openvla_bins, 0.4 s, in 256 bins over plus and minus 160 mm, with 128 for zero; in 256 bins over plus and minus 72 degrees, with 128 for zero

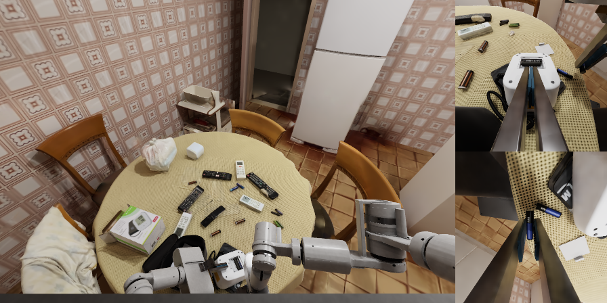R 86 512 688, -1 76 65, -16 -64 75, 9. L -15 426 728, 73 23 65, 41 60 -68, 0. Base. Camera 879, 0 -75 -66

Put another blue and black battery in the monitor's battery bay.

117 92 134 122 145 148 6 128 128 128 128 128 128 0 128 128 128
